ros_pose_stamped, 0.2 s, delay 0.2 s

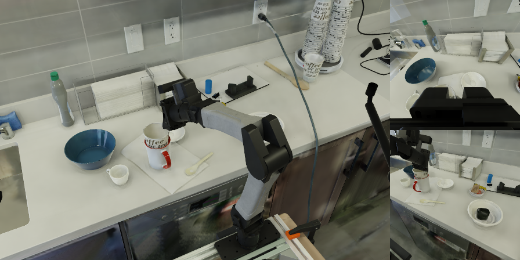R 398 94 145, 80 28 -53, 24 -96 -13, 4. Camera -475 401 921, 68 -33 -65, -44 -90 -1
pose: {position: {x: 0.3980, y: 0.0936, z: 0.1450}, orientation: {x: -0.872, y: -0.076, z: -0.470, w: 0.117}}
gripper: {position: 0.0044}

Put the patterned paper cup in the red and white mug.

pose: {position: {x: 0.3948, y: 0.0917, z: 0.1401}, orientation: {x: -0.870, y: -0.072, z: -0.473, w: 0.120}}
gripper: {position: 0.0028}
